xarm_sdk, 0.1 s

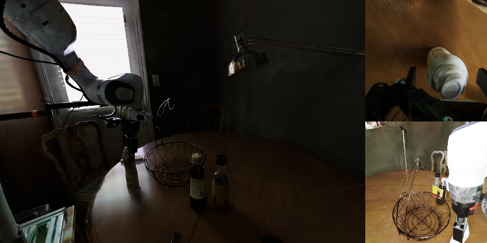R 337 219 156, -20 0 -98, 0 100 0, 82. Camera 233 -406 466, 51 82 -27, 84 -54 -5
arm.set_servo_cartesian([336.5, 219.5, 155.6, -179.9, -11.7, -179.8])
arm.set_gripper_position(777)

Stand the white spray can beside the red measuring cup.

arm.set_gripper_position(395)
